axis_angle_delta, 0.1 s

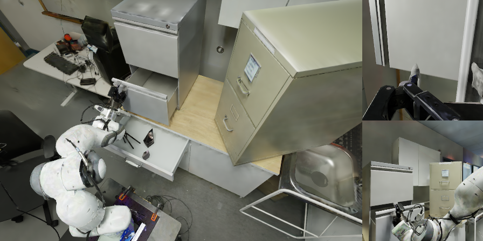R 619 348 367, 90 10 43, 43 6 -90, 68. Camera 102 -346 1116, 49 28 -82, 50 -87 0

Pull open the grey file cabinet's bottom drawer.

position: -3.7 -0.7 1.6; rotation: -0.08 -0.97 -0.22 2.3; gripper: 6.8
